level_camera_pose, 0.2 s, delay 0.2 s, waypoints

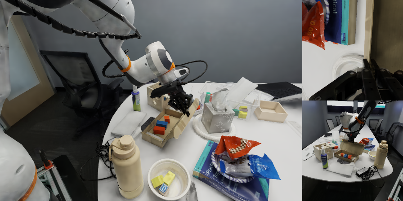R 153 426 555, 44 84 -30, -71 54 45, 8. Camera 587, -2 53 85, 100 3 0
R538607389544584470429554545008

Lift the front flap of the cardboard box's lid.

R534605386560566454447575538000
